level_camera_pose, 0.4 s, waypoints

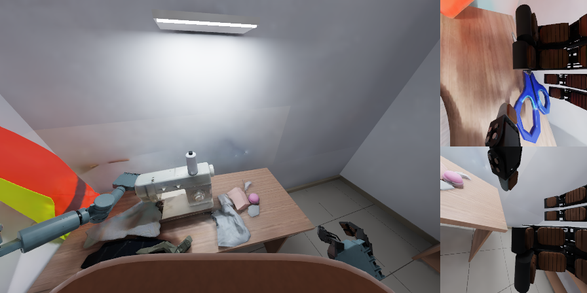R 423 532 217, 0 60 80, -100 -3 2, 71, tips -75 -65 114, -92 -148 119, -69 -160 116, -14 -82 62, 5 -92 53. L -530 661 514, -20 97 -10, -43 0 90, 73, tips -72 67 112, -91 160 115, -62 159 114, -12 82 59, 8 92 54. Base. Camera 711, 0 55 84, 100 1 0
R606633304500560580400497502071t500500500i500500500m500500500r500500500l500500500 L368665378480597490457500590073t500500500i500500500m500500500r500500500l500500500 B500500500

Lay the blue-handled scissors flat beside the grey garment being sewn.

R606633304500560580400497502073 L368669378480597490456501590070l500500499
